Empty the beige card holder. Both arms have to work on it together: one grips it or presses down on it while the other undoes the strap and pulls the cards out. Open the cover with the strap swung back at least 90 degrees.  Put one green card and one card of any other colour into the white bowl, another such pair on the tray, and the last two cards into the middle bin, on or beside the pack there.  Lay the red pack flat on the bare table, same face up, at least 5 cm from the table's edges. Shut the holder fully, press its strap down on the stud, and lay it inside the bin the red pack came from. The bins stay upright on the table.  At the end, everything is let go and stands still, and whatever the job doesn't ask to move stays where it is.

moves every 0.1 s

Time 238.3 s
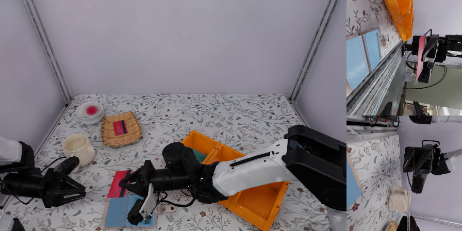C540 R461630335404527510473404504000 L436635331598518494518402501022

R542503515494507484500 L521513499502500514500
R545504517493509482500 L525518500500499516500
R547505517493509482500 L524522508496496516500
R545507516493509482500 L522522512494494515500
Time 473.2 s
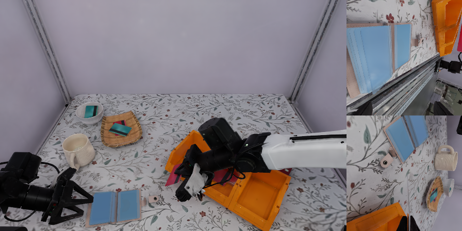C540 R499636348428566521440426530000 L436646326581558510557419510069

R537490520497508486500 L496517510497488516500
R539490519497508486500 L496514510498490511500
R541492519496509484500 L497509512499491507500
R539492518497508485500 L498506512500493503500
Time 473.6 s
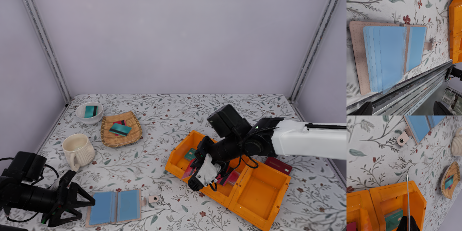C540 R512634352441578523433437539000 L436649326572568512566427517069

R541492518497509485500 L499504511502495501500
R543492518496509484500 L500502511503497500500
R540492517497508485500 L501501510503498499500
R542492519496508484500 L502501509503499499500
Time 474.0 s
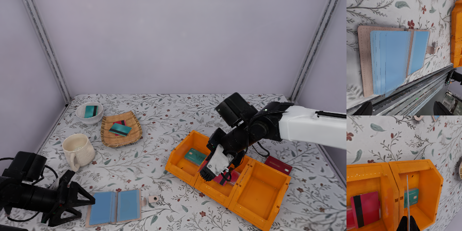C540 R524633357455586523428450548000 L435650327571569514566427519069

R544496518496508483500 L502500507
R539499515496507485500 L502499505
R532512514496506486500 L501498504
R525524513495505487500 L501499502
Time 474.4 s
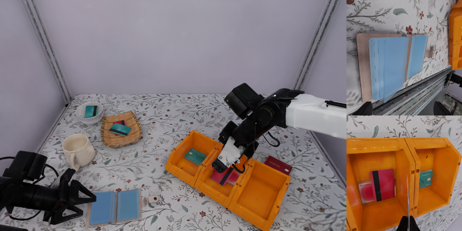C540 R535632360468592523425461554000 L435650329572568516565427518069

R514536513496504491500
R506539513498503494500
R501536511500502497500
R497533512
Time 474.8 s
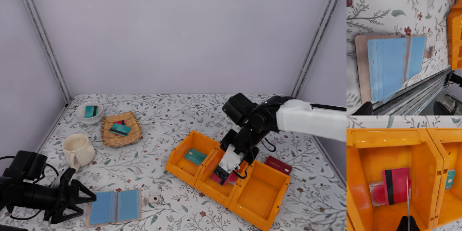C540 R539642360476595519424469557000 L436649329572568517565426517069

R494527514
R493524514503501501500
R494521512
R494519511
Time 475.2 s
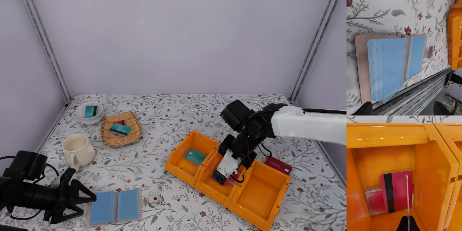C540 R539647361476595520424469557000 L436649329572568517565426517069

R495518510
R495517509
R496517508
R496517508
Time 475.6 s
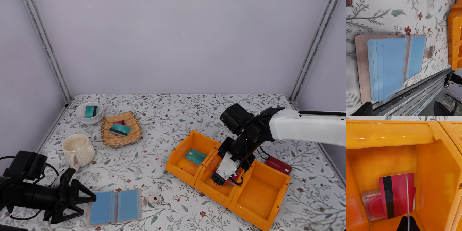C540 R538650361475595520424468557000 L436649329572568517565426517069

R496515508
R496512508
R497510507
R497508507
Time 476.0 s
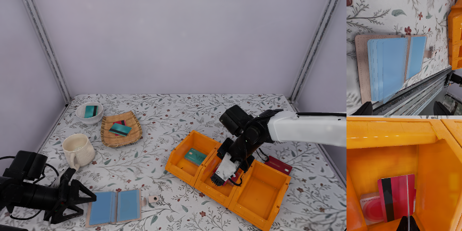C540 R538651362475595521424468557000 L436650329572568517565426517069

R497509506
R497508506
R498507505
R499504504
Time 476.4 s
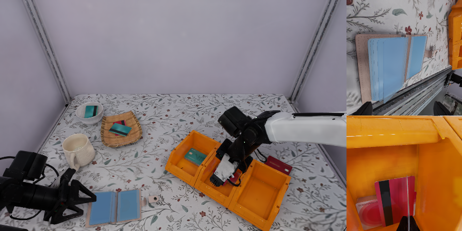C540 R537653363475595521424468557000 L436650329572568516565427518069

R499501502
hold
hold
hold
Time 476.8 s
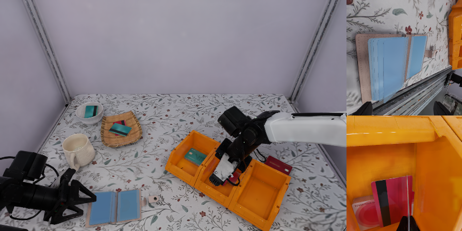C540 R537653363475594522424467556000 L436650329572568516565427518069

hold
R501501499499500500530
R501501499499500500530
R501501499499500500521
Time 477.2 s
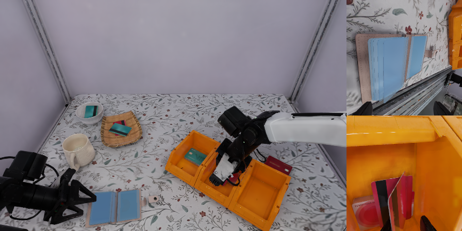C540 R537654363475594522424467557029 L436650329572568516565427518069

R501500500
hold
hold
hold
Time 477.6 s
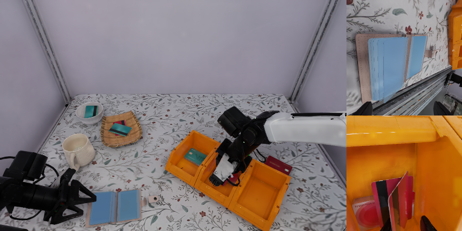C540 R537654363475594521424467557029 L436650329572568516565427518069

hold
R503487498
R506475496
R507463494
